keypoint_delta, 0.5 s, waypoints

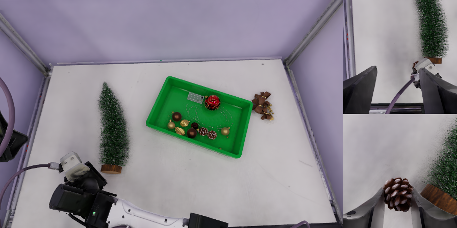R -279 701 87, -48 61 63, 79 -1 61, 31. L -351 400 129, -2 71 71, 100 1 2, 59. Camera 758, 0 91 41, 100 0 0

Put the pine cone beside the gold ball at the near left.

R484524495522490527474492488 L500500500495500500504500500
